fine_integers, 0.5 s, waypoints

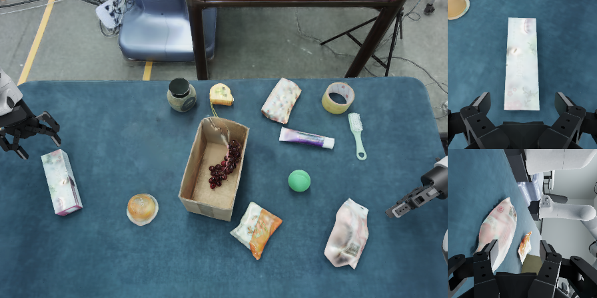R 412 -453 95, -53 80 -29, -16 25 96, 55. L 557 510 91, -45 -23 -86, -46 89 0, 85. Camera 248 -17 867, 39 2 -92, 3 -100 0
41220,-45305,9488,6538,-21882,-16158,5513,55730,50973,9132,6172,-25519,1650,8454

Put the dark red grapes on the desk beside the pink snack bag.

45202,-31541,14256,13507,-24590,-12430,8500,55748,50967,9129,6188,-25524,1640,8391
